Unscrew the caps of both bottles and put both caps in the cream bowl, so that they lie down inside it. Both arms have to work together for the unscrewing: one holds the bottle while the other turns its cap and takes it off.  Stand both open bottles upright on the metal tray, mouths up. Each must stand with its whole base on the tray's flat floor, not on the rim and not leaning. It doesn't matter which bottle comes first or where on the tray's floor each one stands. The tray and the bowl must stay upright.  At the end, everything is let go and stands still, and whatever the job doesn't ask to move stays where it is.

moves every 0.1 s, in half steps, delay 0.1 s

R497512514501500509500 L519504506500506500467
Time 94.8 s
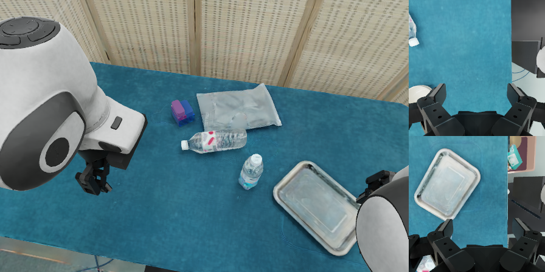C560 R573627276501600499477499403085e546543163 L454629305500600498473498404085e424543193

R492526525501498518500 L539508509500510500467
R487554553505496536500 L584516521500520500471
R483570575506496548500 L611520530500528500480
R482580588510496556500 L633522534500534500489
R481580589509496558500 L632524536498534499500
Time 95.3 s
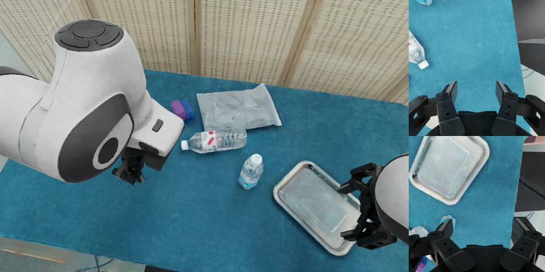C560 R569641289468595503480497402085e554538181 L476633309499600499453499412052e427539205

R478574586511496558500 L632522536499534497500
R483572586511496558500 L632522536501534498500
R481570583513496559500 L632522536500534500500
R484568582513496559500 L630522535500534500500
R481568579511496558500 L623526537500532500500
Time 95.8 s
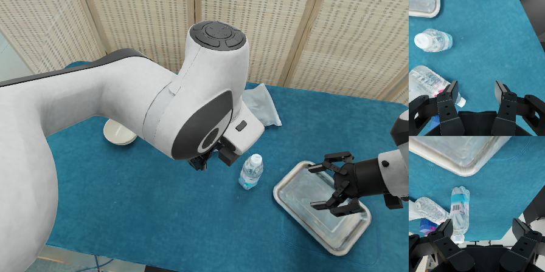C560 R563661309424564510485497401085e564542223 L510639318500600500427500432052e439536229

R478566575512498557500 L618526535500532500500
R463564560512498546500 L595532526499528502500
R450560544509498536500 L581536524500524500500
R453536526504498521500 L545532516500516500500
R468520515503500510500 L528524511500510500500
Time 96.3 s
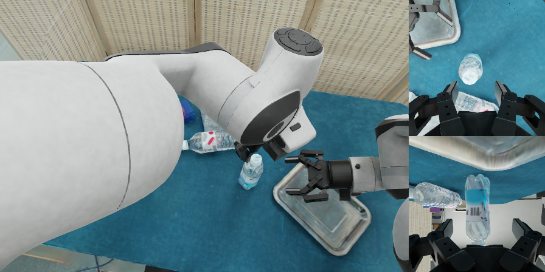C560 R553677322406531511488499401085e570560253 L534648324500600500413500451052e451540247

R491504505 L507508505
L504502502
hold
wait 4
R488500502
R474502505
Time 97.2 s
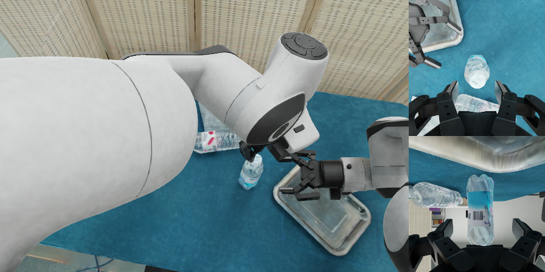C560 R551677322405530512487500401085e570563255 L535649325500600500412499453052e453541250

R449504508
R435506512
R431508511
R435510510
R452508506
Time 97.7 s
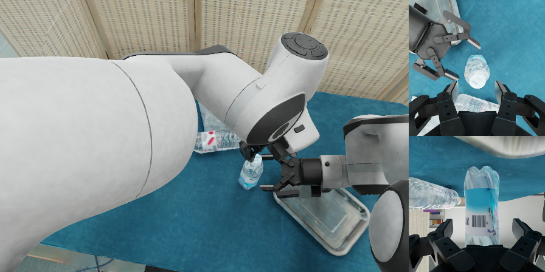C560 R536679325405530512488500401085e566562255 L535649324500600500412499452052e453541250

R464506505
R479502504500500500460
R488500502500500500460
R496500500500500500460
R499500502500500500460
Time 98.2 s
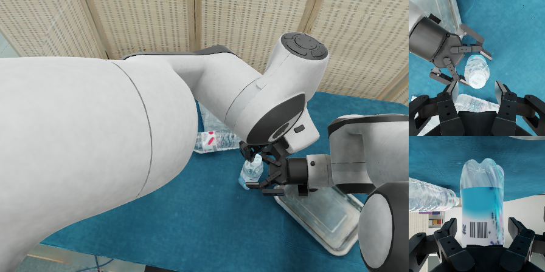C560 R530680325405530512488500401065e563562256 L535649324500600500412499452052e453541250

R500500500500500500460
R500500500500500500460
R500500500500500500460
R500500500500500500460
R500500500500500500460
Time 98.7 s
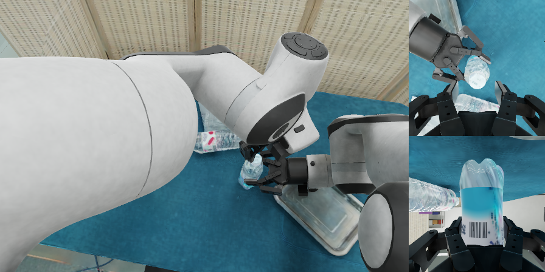C560 R530680326405530512487500401053e563562256 L535649324500600500412499452052e453541250

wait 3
L499508502
L497516503
L497528503
L497534503
L497532501
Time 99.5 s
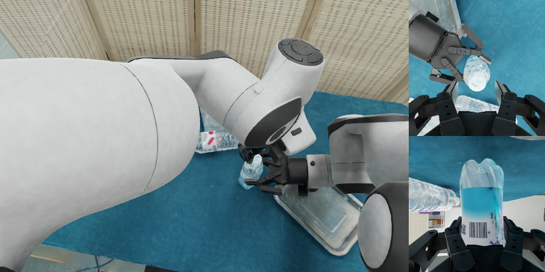C560 R530680326405530512487500401052e563562256 L534654325500600499412499453052e454542251

L497526501
L497516501500500500460
L499510502500500500460
L499504502500500500460
L499500502502500501461
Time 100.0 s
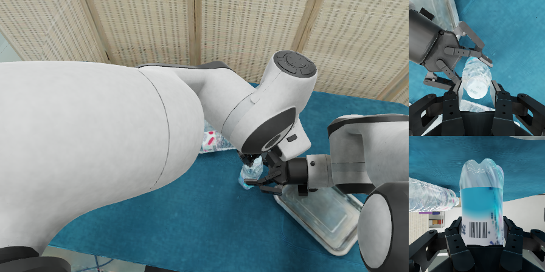C560 R530680326405530512487500401052e563562256 L534658325499600499412499453030e455543253

L500498500502500501470
L500500500501500498471
L500500500501500498471
L500500500501500498471
L500498500500476500490
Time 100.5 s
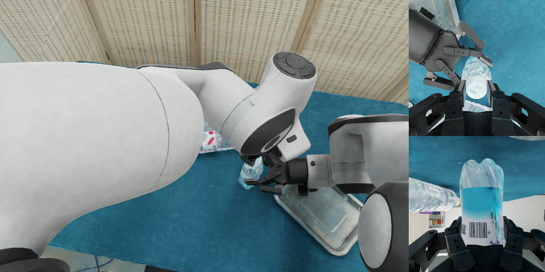C560 R530680326405530512487500401052e563562256 L534658325500600500412500452029e455543253

L502496501500454500490
L502496501500424500490
L502496501500402500490
L502494501500396500490
L502494501500396500490
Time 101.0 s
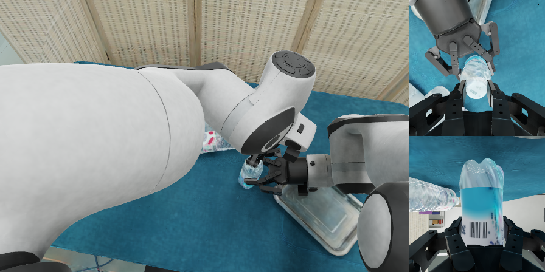C560 R530679326405529512487500401052e563562256 L534658325500600499468499405029e455543252

L502494501500396500490
L504494502501396503490
L504496502501394503490
L504498502500394500490
L501500503500414500490
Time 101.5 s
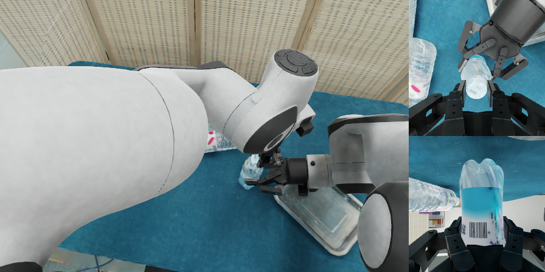C560 R530680326405530512487500401052e563562256 L534657325500600499561500421029e456543251

L501500503500440500490
L502490501502470501490
L502480501500494500490
L501480503
L501488503
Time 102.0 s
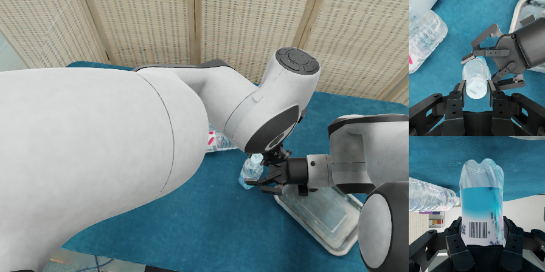C560 R530680325405529511488500401052e563562256 L535654325500600500580500440029e456542251

L497504497
L500504496
hold
hold
hold
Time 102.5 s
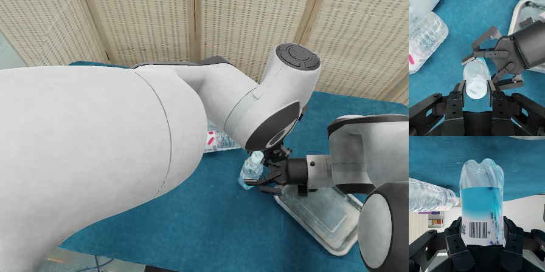C560 R530680325405530512488500401052e563562256 L535654325500600499580500440029e455542250

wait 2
L500490500
L500480500
L490452504500498500490
L480436507
R498490499 L437456526500490500490
R498478499 L405490543500484500490
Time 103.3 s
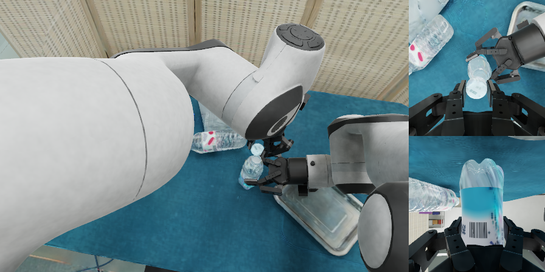C560 R530679326405530512487500401052e564560254 L530643327500600500582500442029e451540247

R513452499500502500490 L380516557500482500490
R529436497500504500490 L385508555501484498490
R576442494500510500490 L390498548502484501490
R608460490499514502490 L387500549502484501490
R629478479499514502490 L384506552502484501490
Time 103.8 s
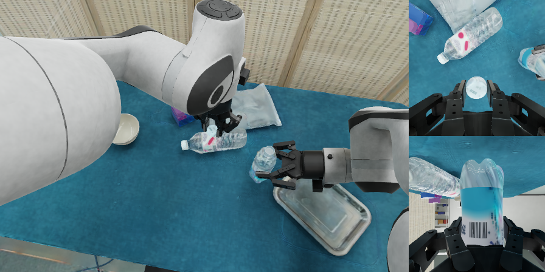C560 R544667326407531520480500402052e567555248 L499645342500600500590500457029e444538246

R624482470499512502490 L385506555500484500490
R614488458500510500490 L387504551500484500490
R609496443499508502490 L388502552500484500490
R605508426501506503490 L389506554500482500490
R602514423501504503490 L389508556500482500490
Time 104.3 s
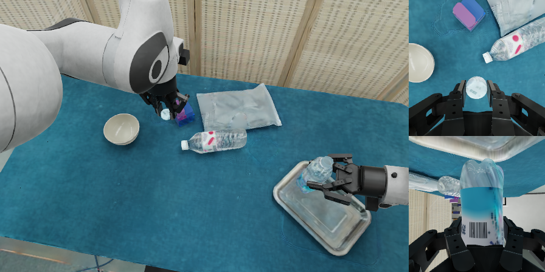C560 R576666314409530529469500405052e578555243 L468646356500600500596500472029e439539249

R593518425500502500490 L390526548500482500490
R589516430500502500490 L393540541500482500490
R555532455 L403570526500482500490
R528548474 L412586516500482500490
R500550496 L430598502503484499490
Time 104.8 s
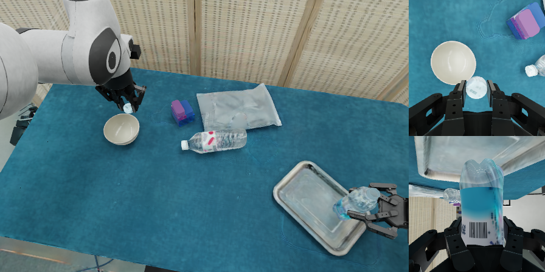C560 R595673299410530532466500406052e587559243 L441659364500600499599500489029e437542258

R497534503 L441596496503486499490
R504516502 L461572495502490501490
R503516499 L473548498500494500490
R500514500 L490516503
R497510501 L496502500
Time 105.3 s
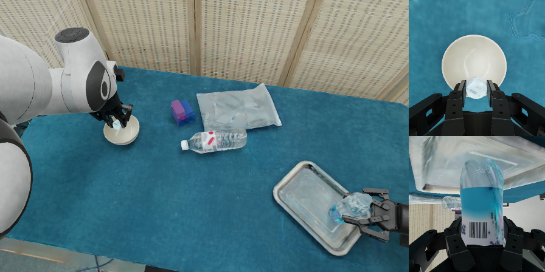C560 R594679299410530531467499406052e590564246 L431676363501600499600499497029e437546266

R500506500
R500506500
R500504500
R500504500
R500504500
R500504500
R500504500
R498504499
R500504500500500500533 L500512500
R500504500500500500533 L498524499
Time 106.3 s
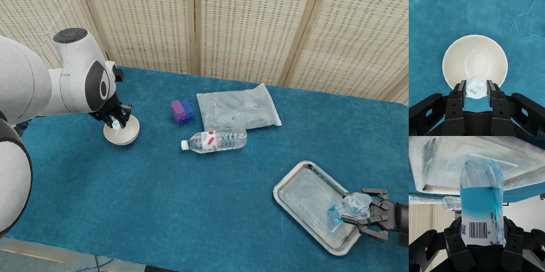C560 R594679300410530531467500406052e590564247 L431676363501600499600499497029e437547268

R500504500500500500533 L498548499
R498500499500500500526 L497560501
R500494500500500500518 L499560502
R501494498500500500509 L501552503
R511494494 L501534503
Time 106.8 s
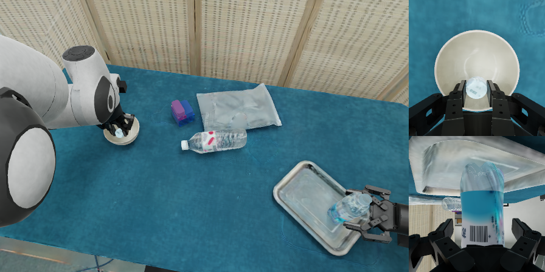C560 R595680300410530532467500406085e591565247 L430689362500600499600500497029e439550273

R522496489 L501524503
R551490482 L500510504500500500514
R568488476 L502502505500500500512
R578474473 L502500505500500500512
R575462474 L502502501500498500505
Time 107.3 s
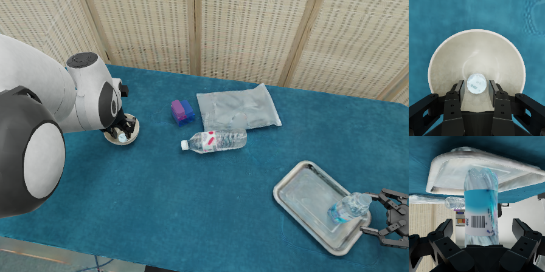C560 R607677295410530532466500406085e593564244 L431691363500600500600500497041e439552275

R533430492 L500488500
R493410506 L500472500
R471422512 L500436500
R480450507 L499412497
R496488498 L514398493501508498500
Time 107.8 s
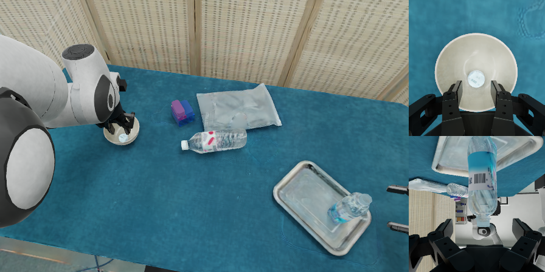C560 R610659295410530531467500406085e592558238 L431680363500600500600500498041e438548269

R497500497 L526398489499516497500
L565426477500538494540
L596450470502556490540
L620474464506566485540
L620480469508568486532
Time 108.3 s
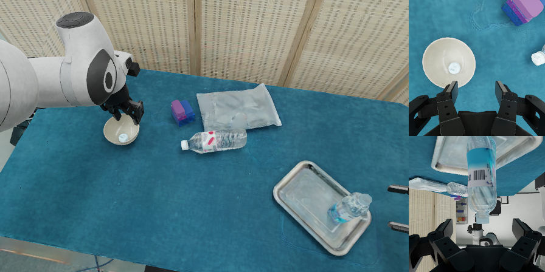C560 R610659295410530531467499406085e591557237 L450662357507600500591494458062e437541256

L619482479510566485523
L626488486512566487515
L628496498512564486506
L626502508513562488500
L614520516513558488500
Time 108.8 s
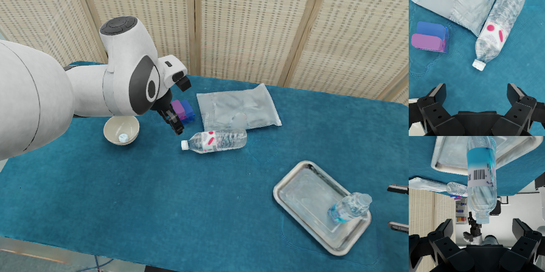C560 R609659295410530531467500406085e591557237 L482659354520598503548493412085e442541254

L610534516515554491500
L579558513510540491500
L554572511507526492500
L522562509504514495500
L510540506503506497500
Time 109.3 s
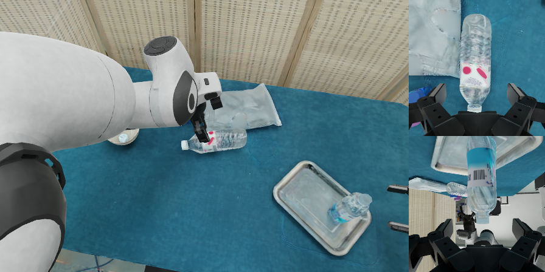C560 R609659295410530531467500406085e591557237 L501674356527596504516499401085e448546263

L505510504
hold
hold
hold
hold
hold
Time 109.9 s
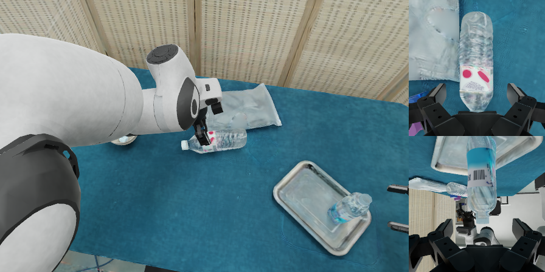C560 R609659295410530531467500406085e591557237 L501675356527596504515500401085e449548266

hold
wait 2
L504510502
L506522500
L514546502
L518562503
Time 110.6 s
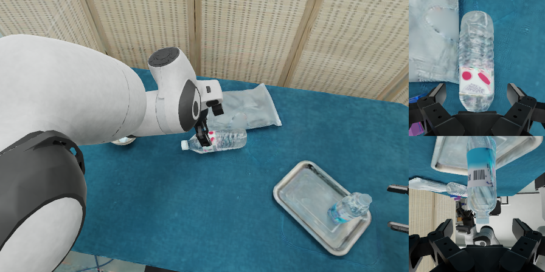C560 R609659295410530531467500406085e591557237 L502680357527596504515499401085e451550269

L520568504
L519562506
L516544504
L514534503
L508518501501500498460
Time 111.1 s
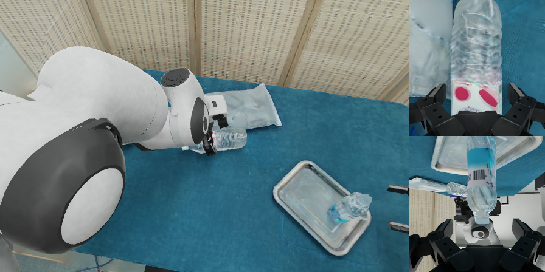C560 R609659295410530531467500406085e591557237 L507694357527596504515499401085e455557277

L504510502501500498460
L500502500500502500460
L499504497500502500460
L502504496499500502460
L502504496499500502460
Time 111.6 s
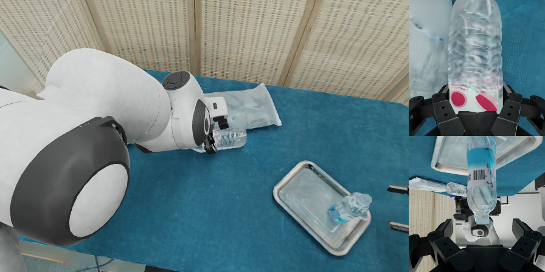C560 R609659295410530531467500406085e591557237 L507695358528596504515500401060e455558278

L500504496499500502460
L499504497499500502460
L499494497
L499484497
L499460497
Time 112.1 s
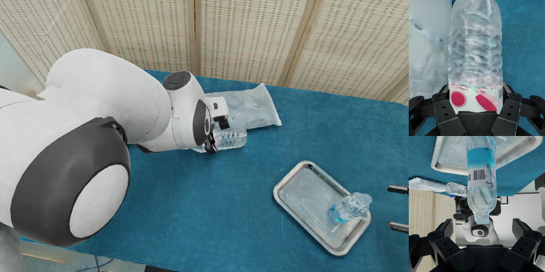C560 R609659295410530531467500406085e591557237 L508695358528596504515500401060e455557277

L496438498
L495430496
L495436496
L497458497
L499470497
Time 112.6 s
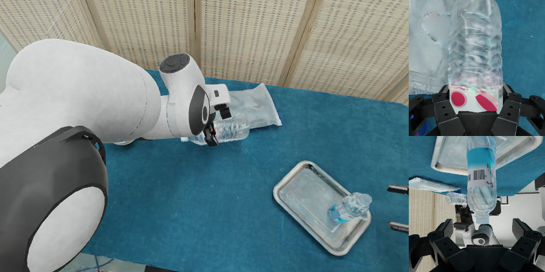C560 R609659295410530531467500406085e591557237 L508680358528596504515500401060e453552271

L497488497
L496494498
L496498498
L498496499
L498496499
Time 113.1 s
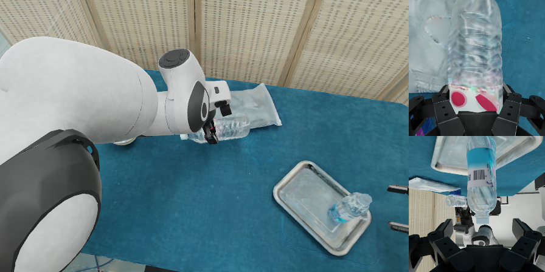C560 R609659295410530531467500406085e591557237 L507679358528596504515500401060e452550269

L498496499
hold
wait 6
L511494494494488493490
L523490486487476488490
R497490503497500497467 L546478471473456481490
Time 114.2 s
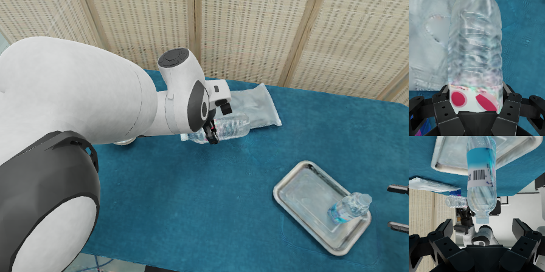C560 R609659295410530531467500406085e590556236 L509677356531595503524495403060e452550268

R493482506494502493467 L561472462463440474490
R484462513487504484470 L573468458455434473490
R476450516481504477479 L576470457450430473490
R471440518479504472487 L580472457444434477490
R473442519477506471500 L583472456443436477490
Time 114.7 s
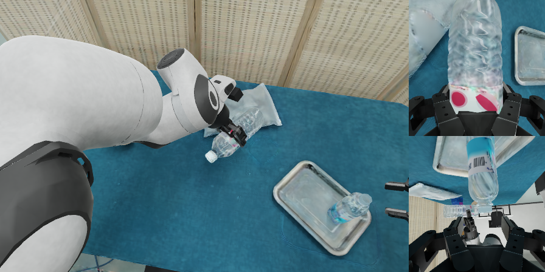C560 R605649298417547529464493407052e581547228 L527670345553584490568450446060e453549267

R475452518477508471500 L584474457437438481490
R474454517479508472500 L586480457434440482490
R473456519480510470500 L591484457430446487490
R475460518480510470500 L595486458428448486490
R475466518480510470500 L599488458425452489490
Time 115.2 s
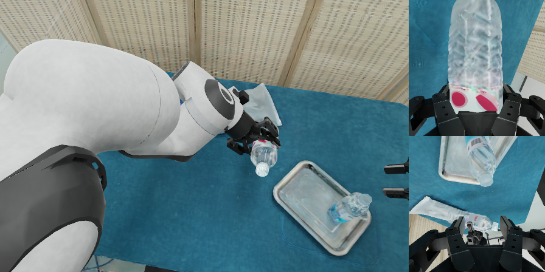C560 R599636303435572523454487412052e567538211 L550664332573564476568432527060e456551269

R475472520479510472500 L601492459424454491490
R475478520482510471500 L605494458420460496490
R475482518482512469500 L607494459418464495490
R475490518482512469500 L602494461420470496490
R475498520482512469500 L594498465424474497490
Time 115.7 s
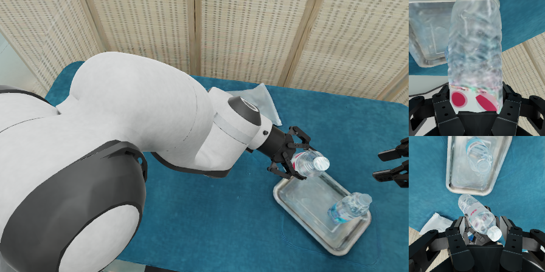C560 R592630308459590514442487419052e561536202 L576662320586538466545476586060e463559275

R476506523484514470500 L565518479449484499490
R477508521485514468500 L540540492472492500490
R473510519487512469500 L512544503487496499490
R474514522487512469500 L505530504
R478522521487512473500 L502516505
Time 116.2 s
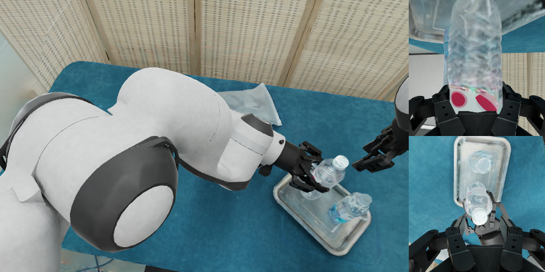C560 R585632314487599505431495428052e558535202 L585670315588529463538501592060e468568281

R483528521490512477500 L502514505
R489522517493508484500 L504512506
R494514510497504490500 L502512505
R500504504 L502510505
R503500503 L501508503
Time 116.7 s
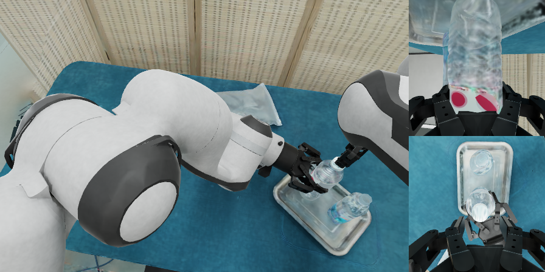C560 R582637317500600500427500432052e556536206 L585672316588528463539501592060e468570282

L501508503
L501508503
L501508503
L501510503
L501510503
L501508503
L501508503
R500510500 L501508503
R502520501 L501508503
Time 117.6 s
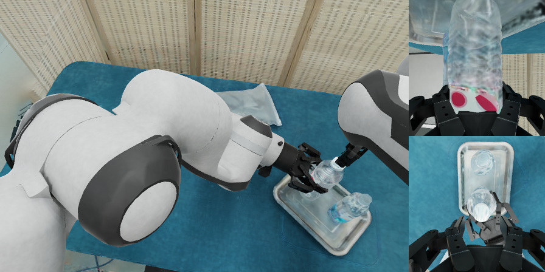C560 R582637317500600500427500432052e557536207 L585672316588528463539501592060e468570282

R502534501 L501508503
R502540501 L501508503
R500536500 L501508503
R499528502 L501508503
R499516502500500500460 L501508503
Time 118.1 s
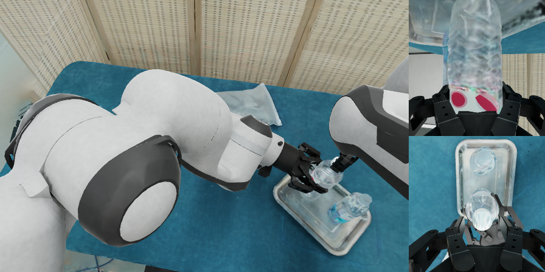C560 R583646317500600500427500432052e557536210 L585672316588528463539501592060e468570282

R500512500500500500460 L501508503
R500506500500500500460 L500508504
R500502500500500500460 L501508503
R500500500500500500469 L501508503
R500500500502500501470 L501508503
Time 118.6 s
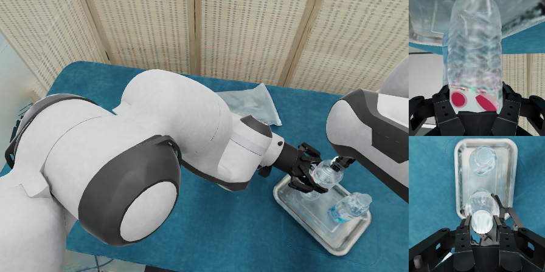C560 R582647317500600499427499432030e557536211 L585672316588528463538501592060e468570283

R500500500502500501470 L501508503
R500500500502500501470 L501508503
R500498500500478500490 L501508503
R500496500500454500490 L501508503
R500496500500424500490 L501508503
R500496500500402500490 L501508503
R500494500502396501490 L501508503
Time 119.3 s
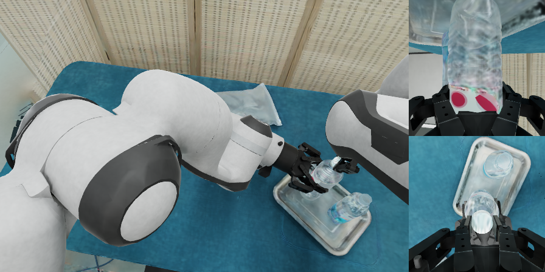C560 R582647317500600499472499404030e557536211 L585672316589528463538500592060e468570283

R500494500500396500490 L499508502
R499494497499394502490 L499508502
R499494497499398502490 L499508502
R501496498499438502490 L499508502
R499498497499438502490 L499508502
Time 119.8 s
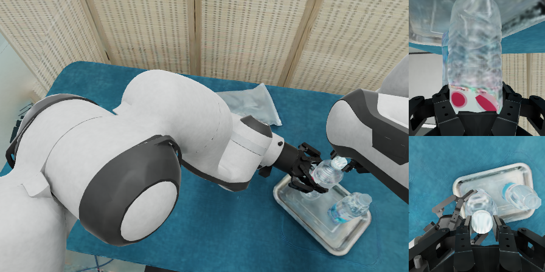C560 R583646318500600500554500416030e557536210 L585672316589528463538500592060e468570283

R499498497500408500490 L499508502
R501498498499418502490 L499508502
R501502498499440502490 L499508502
R499494497500470500490 L499508502
R499484497 L499508502
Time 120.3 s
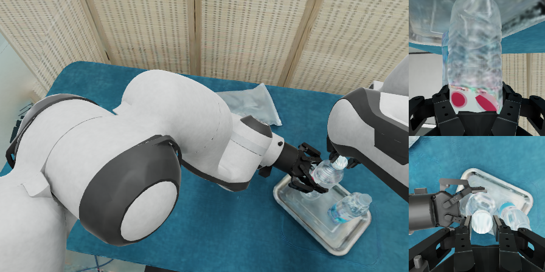C560 R582645318500600500592500462030e557536210 L585672316589528463538500592060e468570283

R499484497 L499508502
R500490496 L499508502
L499508502
L499508502
L499508502
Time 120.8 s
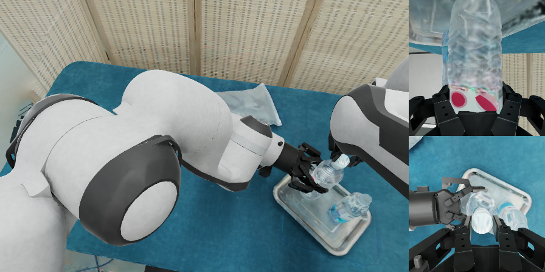C560 R582643317500600500592500462030e557536208 L585672316589528463538500592060e468570283

L499508502
L499508502
L499508502
R501492498 L498508504
R500482500 L498508504
R500470500 L498508504501498503525
R499462502 L498508504501498503525
R499472502 L498508504501498503525
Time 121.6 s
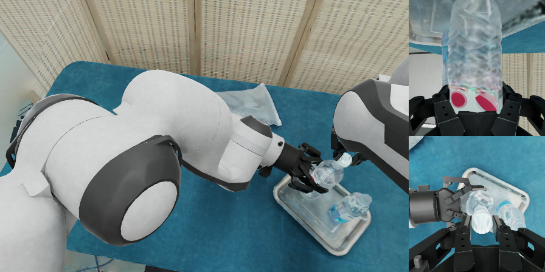C560 R583639317500600500592500462030e557536207 L585673316589529464538500593067e468570283

R499484502 L500498500501500498518
R498492504 L502492501499500497509
R498490504 L499494502
R485480509 L485496505
R471474512502498501490 L472494510
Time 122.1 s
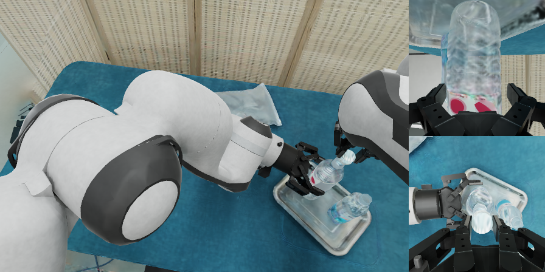C560 R582636317500600500592500462030e557536206 L585673317589529464537500593085e467570283

R431482526503492503490 L443488522
R403496538505488504490 L424484528
R379504548505486504490 L404484528501502503500
R377504554507486503490 L395484524
R378500552507486505490 L383490511505502509500
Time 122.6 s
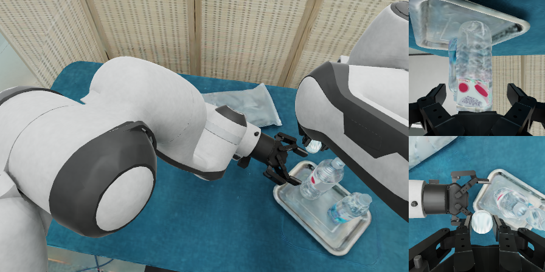C560 R557634326498600503596503472030e554536210 L565670324588530464537500593085e459563281

R378500552507486505490 L373496500506500513500
R375500553507486505490 L367500493506500517500
R374500555507486503490 L367498493506502517500
R376500551507484503490 L365500497508502518500
R378500552507484503490 L366500495506502517500
